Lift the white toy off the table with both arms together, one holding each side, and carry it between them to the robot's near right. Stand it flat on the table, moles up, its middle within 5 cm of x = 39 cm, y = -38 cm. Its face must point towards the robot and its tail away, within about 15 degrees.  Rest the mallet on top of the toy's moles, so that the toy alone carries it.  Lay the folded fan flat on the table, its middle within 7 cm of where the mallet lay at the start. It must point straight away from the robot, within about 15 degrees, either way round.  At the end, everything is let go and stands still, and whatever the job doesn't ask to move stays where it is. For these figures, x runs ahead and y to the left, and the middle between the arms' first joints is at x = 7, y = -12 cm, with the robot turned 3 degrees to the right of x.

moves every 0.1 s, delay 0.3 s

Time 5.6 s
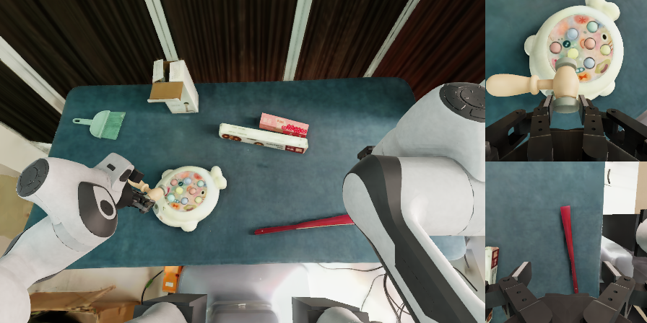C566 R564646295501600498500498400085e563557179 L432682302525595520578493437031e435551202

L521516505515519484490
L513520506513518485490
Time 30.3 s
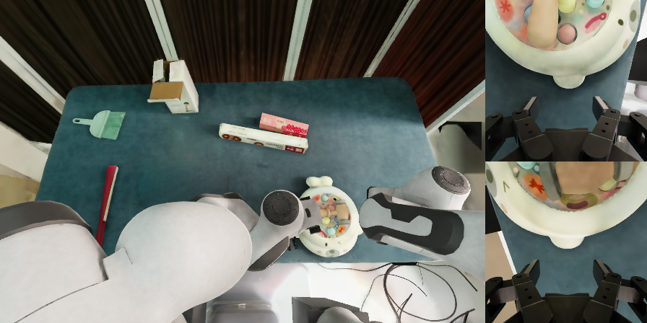C566 R598701286497599490521510597066e573551221 L529701285517598504522500402067e460556237

R507463497 L492461495
R501489499 L498486498
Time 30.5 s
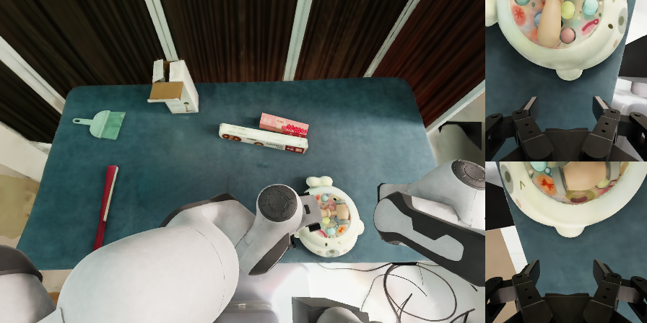C566 R601688285498600490521510597066e573551206 L526689284517598504522500402067e454552224

R500498501 L500496500
R498502500 L503500499
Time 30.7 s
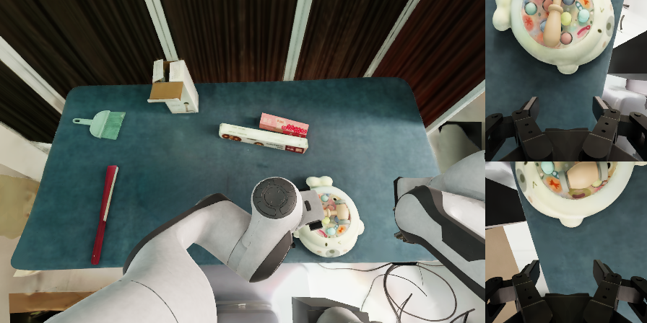C566 R602680285497599490521510597066e572552197 L524680283517599504522500402067e449550214

R499502500 L503500499
R499502500 L503499499
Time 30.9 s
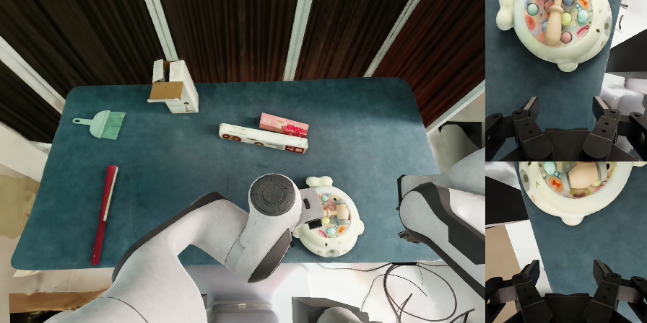C566 R603678285498599490521510597066e572552195 L524679283516599504522500402067e448550213

R499502500 L503499499
L502499499
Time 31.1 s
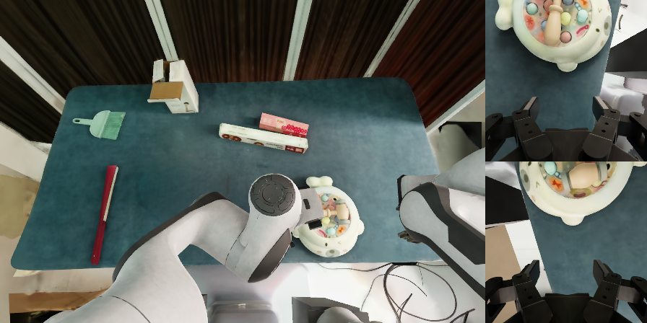C566 R603679285498599490521510597066e572552195 L524679283516599504522500402067e448550213

hold
hold
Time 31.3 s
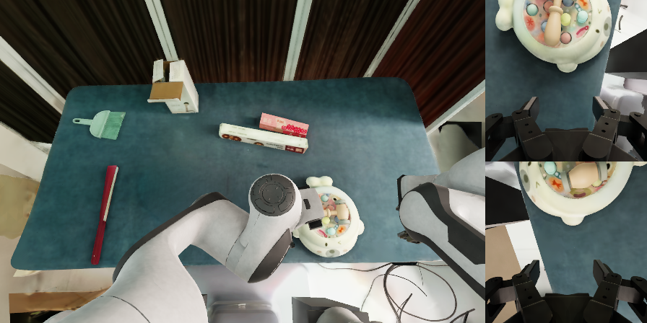C566 R603679284498599489522511597066e572552196 L524679283517598504522500402067e448550213

hold
hold
